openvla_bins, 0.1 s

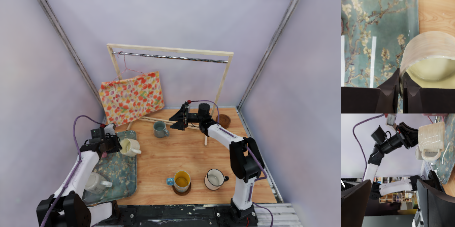R 6 49 747, -99 -3 11, 7 63 77, 69. L -304 201 804, 14 4 99, 97 -18 -13, 6. Camera 873, -3 -66 -75

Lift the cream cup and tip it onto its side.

128 128 128 128 128 128 198 133 124 125 138 135 126 0
